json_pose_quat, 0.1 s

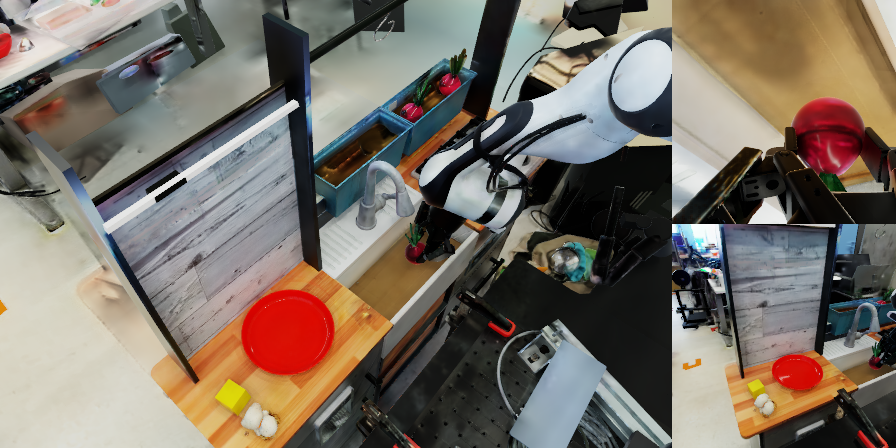R 536 -244 -2, 23 30 -93, -84 54 -3, 49. Camera 219 348 916, 43 -44 -79, -72 -70 0
{"arm": {"position": [0.536, -0.244, -0.002], "rotation": [0.174, -0.474, 0.860, 0.076], "gripper": 0.049}}

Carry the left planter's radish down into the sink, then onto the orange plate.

{"arm": {"position": [0.538, -0.247, -0.004], "rotation": [0.174, -0.473, 0.861, 0.073], "gripper": 0.010}}
